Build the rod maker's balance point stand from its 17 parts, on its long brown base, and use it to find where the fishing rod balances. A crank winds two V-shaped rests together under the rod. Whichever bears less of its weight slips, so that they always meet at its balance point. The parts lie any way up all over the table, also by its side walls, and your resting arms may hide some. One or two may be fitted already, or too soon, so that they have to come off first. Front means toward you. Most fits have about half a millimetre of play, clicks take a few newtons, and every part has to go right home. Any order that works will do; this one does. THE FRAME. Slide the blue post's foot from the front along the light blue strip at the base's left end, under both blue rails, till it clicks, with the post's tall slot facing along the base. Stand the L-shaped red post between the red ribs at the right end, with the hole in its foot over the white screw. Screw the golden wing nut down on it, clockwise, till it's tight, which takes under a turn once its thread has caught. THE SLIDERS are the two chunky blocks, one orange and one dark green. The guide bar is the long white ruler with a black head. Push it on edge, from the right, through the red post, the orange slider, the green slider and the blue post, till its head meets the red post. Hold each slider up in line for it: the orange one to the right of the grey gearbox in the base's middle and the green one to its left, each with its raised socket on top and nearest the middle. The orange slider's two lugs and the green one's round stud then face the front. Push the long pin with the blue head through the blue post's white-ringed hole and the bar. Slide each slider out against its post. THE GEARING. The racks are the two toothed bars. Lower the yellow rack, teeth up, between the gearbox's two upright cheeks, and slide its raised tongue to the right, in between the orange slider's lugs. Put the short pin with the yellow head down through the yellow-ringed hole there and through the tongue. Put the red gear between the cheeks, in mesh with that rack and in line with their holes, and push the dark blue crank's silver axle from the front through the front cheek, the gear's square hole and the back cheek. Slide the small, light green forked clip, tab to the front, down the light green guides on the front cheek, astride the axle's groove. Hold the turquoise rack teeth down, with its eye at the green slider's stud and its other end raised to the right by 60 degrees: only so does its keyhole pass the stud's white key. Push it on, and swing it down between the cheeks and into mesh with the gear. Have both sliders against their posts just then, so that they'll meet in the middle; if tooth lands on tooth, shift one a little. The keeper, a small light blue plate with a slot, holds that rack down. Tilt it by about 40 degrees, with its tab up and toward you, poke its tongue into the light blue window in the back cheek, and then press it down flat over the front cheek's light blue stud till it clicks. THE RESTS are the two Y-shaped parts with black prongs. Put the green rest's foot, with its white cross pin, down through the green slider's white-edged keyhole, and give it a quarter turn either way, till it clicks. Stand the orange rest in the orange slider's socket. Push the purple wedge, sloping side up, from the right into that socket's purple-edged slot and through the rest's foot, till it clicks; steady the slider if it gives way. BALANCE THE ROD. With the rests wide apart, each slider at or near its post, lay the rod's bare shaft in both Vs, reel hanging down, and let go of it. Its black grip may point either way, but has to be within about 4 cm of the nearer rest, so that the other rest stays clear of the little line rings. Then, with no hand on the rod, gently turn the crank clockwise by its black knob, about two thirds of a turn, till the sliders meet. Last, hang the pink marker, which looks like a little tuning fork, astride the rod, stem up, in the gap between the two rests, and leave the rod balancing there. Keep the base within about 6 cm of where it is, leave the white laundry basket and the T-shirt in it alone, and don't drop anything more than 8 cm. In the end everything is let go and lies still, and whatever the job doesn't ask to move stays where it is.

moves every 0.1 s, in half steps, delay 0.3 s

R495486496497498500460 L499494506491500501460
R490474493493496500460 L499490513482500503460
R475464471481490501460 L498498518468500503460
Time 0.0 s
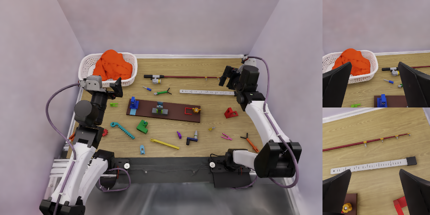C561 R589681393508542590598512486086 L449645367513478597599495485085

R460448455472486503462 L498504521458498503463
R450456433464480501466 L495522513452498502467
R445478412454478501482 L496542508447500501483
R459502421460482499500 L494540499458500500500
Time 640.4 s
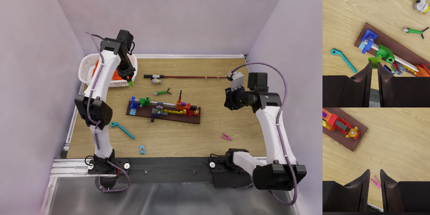C561 R580685359471576558589500545018 L463677389492593537593493537010

L562414508550538528491
L566416510552534524491
L566420510552532522491
L548438515544522517491
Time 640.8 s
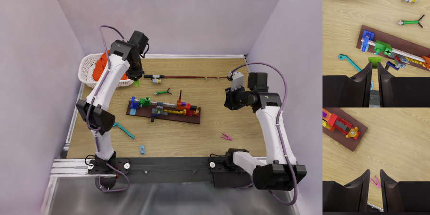C561 R580685359471576558589500545018 L474669385491586551599502514010

L548446512545518515491
L554448511547516511491
L553452509544514510491
L568452503548514502491
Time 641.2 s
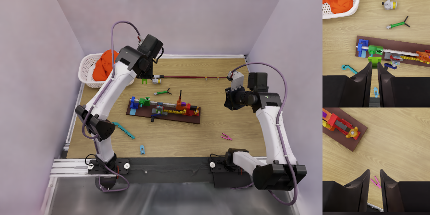C561 R580685359471576558589500545018 L484661381496575566600508497010

L572452501553512499491
L564460501549508497491
L569472497552506490491
L568486498552502483491
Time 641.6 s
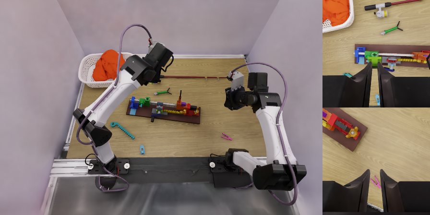C561 R580685359471576558589500545018 L493659377501565576598513488010

L563498495550500481491
L557508494547498476491
L546516499545494473491
L536528499541492471491
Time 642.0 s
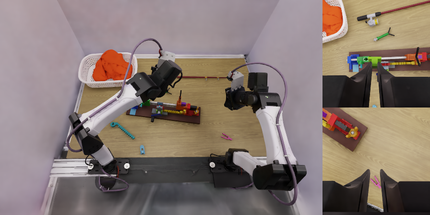C561 R580685359471576558589500545018 L502663371508553585597516481010

L529510506535490473491
L522512507530490474491
L512516506527490473491
L502540499525492477491
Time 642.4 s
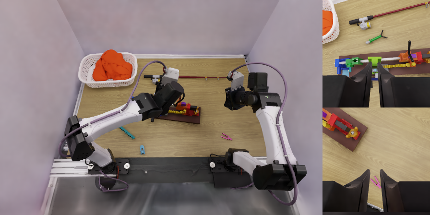C561 R580685359471576558589500545018 L506673367512543589597513481010

L502528499522492479491
L502526499521492478491
L497526500521492478491
L488536496519492479491
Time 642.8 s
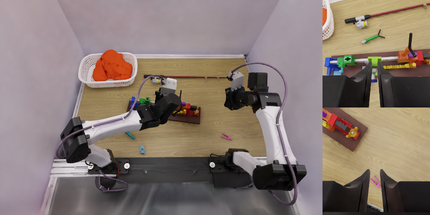C561 R580685359471576558589500545018 L506685365513536592598510482010

L490524500517492483491
L494514502516492481491
L495502503516494481491
L491508501514494485491
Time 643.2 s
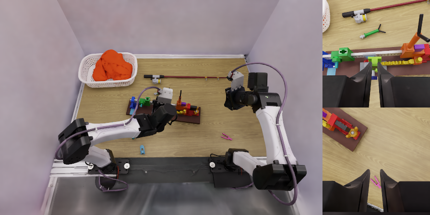C561 R580685359471576558589500545018 L503695363514533593598508483010

L491506501512494486491
L495498503512494489491
L498494504512494489491
L498492504512494489491
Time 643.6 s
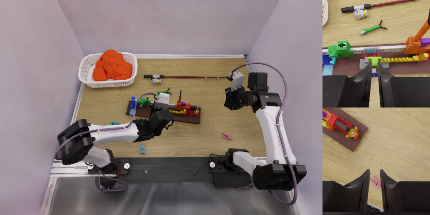C561 R580685359471576558589500545018 L501700362515531594598505483010

L495494503510494490491
L492496503511494492491
L492498503510494493491
L494496502510494493491
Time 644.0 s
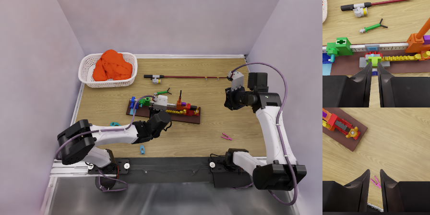C561 R580685359471576558589500545018 L500702361515530594599503483010

L498490504510494493491
L499484506510494493491
L500484507510494493491
L499484506510494493491
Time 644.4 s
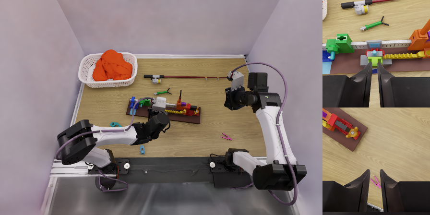C561 R580685359471576558589500545018 L499704361515530594599503483010

L499484506508494494491
L499486506508494494491
L501490504505496497491
L501494504
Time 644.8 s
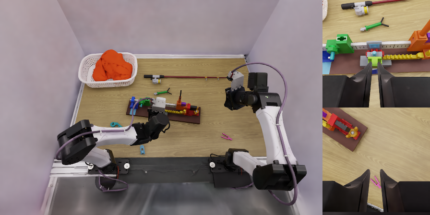C561 R580685359471576558589500545018 L499703361514528595599502484010

hold
hold
L502504499
L502506499
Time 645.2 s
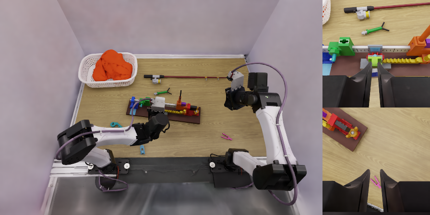C561 R580685359471576558589500545018 L499701362513525596599500487010

L502504499
L502504499
L502504499
L502504499
L500504500
L500504500
L500506503
L500508507
L501508509
L501508512500502500491
L504502509
L504498509
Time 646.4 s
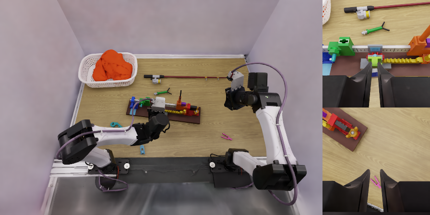C561 R580685359471576558589500545018 L499702362513526596599501486010

L501496509
L500496507
L500498507
L500498507
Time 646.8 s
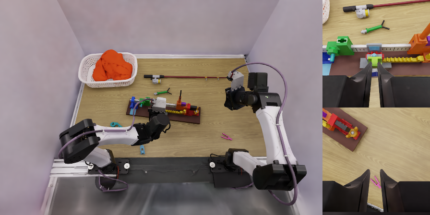C561 R580685359471576558589500545018 L500703362513526596599502485010

L499498506
hold
hold
hold
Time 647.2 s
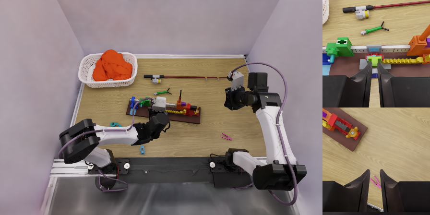C561 R580685359471576558589500545018 L500702363514525596599501485010

hold
hold
L498500501
L497500502
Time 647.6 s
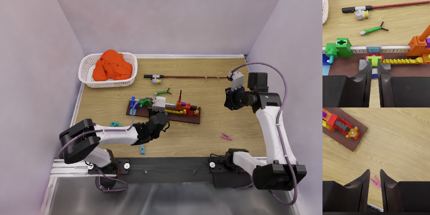C561 R580685359471576558589500545018 L500703363514525596599501485010

L497502502
L497502502498498501491
L497504502
L498504501
L498508501
L498510501
L500514503
L500514503
L501510502
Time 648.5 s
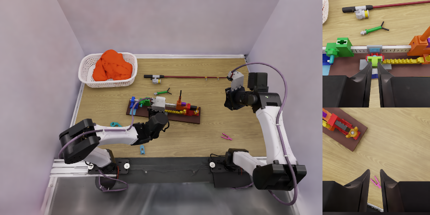C561 R580685359471576558589500545018 L500703363514526596599501485010

L501504502
hold
hold
hold
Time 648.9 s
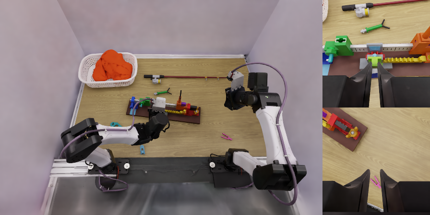C561 R580685359471576558589500545018 L499705363514526595599502485010

L500504500
L500508500
L500512500499498498491
L500514500
L499512498497498500491
L499512498
L499514498
